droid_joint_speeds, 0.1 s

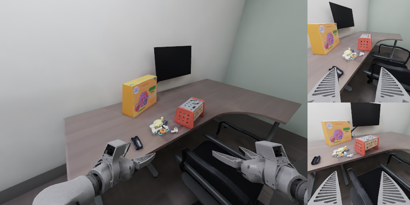R joints -92 -5 35 -163 18 -60 26, 424 -301 209, 88 15 -45, 17 -99 0, 119. L joints 88 15 0 -163 -6 56 -16, 434 81 209, 81 -43 -40, -47 -88 0, 119. Base. Head 0 27. Camera 41 24 650, 89 0 -46, 0 -100 0

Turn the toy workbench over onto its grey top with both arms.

[0.00, 0.00, 0.00, 0.00, 0.00, 0.00, 0.00, 0.01, 0.00, 0.00, 0.00, 0.00, 0.00, 0.00, 0.00, 0.01, 0.047, 0.017, 0.00, 0.00, 0.00]
